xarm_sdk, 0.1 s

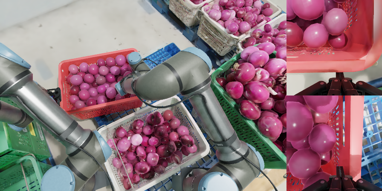R 632 17 270, 4 -13 -99, 28 -95 14, 0. L 433 560 275, 2 -8 -100, -96 -28 0, 1. Camera 44 -10 1396, 40 1 -92, 4 -100 1
right.set_servo_cartesian([632.0, 17.3, 269.5, 172.2, 0.1, 16.2])
right.set_gripper_position(3)
left.set_servo_cartesian([432.6, 560.0, 275.2, 179.8, -4.7, -73.9])
left.set_gripper_position(5)

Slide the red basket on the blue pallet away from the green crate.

right.set_servo_cartesian([645.0, -8.9, 271.3, 172.2, 0.1, 19.1])
left.set_servo_cartesian([415.9, 526.1, 278.4, 179.9, -4.8, -71.3])
left.set_gripper_position(0)
